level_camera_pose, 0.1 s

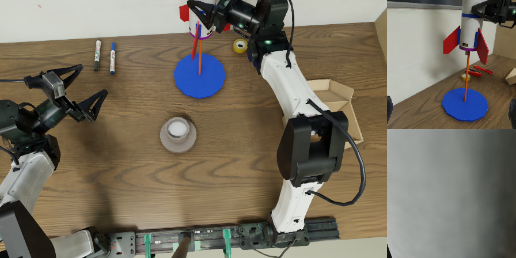R 15 467 519, -86 -3 52, 52 -3 85, 68. L -257 547 325, 71 -2 71, 71 0 -71, 93. Camera 835, 0 94 34, 100 0 0
R504617380414497552552497585068 L436637331571498571571500429093

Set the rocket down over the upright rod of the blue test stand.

R503628382414501551551501586027 L436637331571498571571500429094
